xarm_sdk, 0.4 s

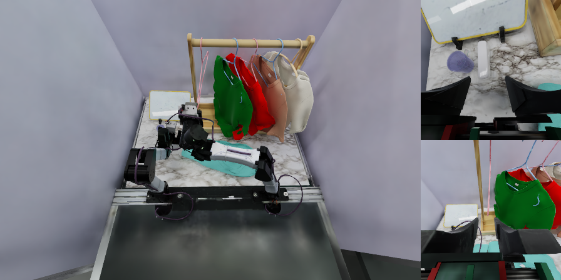R 303 108 396, 99 -11 8, -12 -99 2, 42. L 387 298 46, 89 -2 -46, -11 -98 -18, 90. Camera -165 44 952, 49 -1 -87, -2 -100 0
right.set_servo_cartesian([302.7, 107.8, 396.0, 15.3, -85.1, 158.1])
right.set_gripper_position(400)
left.set_servo_cartesian([386.8, 298.4, 46.5, -158.4, -60.1, -25.6])
left.set_gripper_position(850)

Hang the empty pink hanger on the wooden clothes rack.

right.set_servo_cartesian([340.2, 110.7, 396.4, 21.5, -85.4, 152.5])
right.set_gripper_position(395)
left.set_servo_cartesian([386.9, 298.4, 46.6, -158.4, -60.1, -25.6])
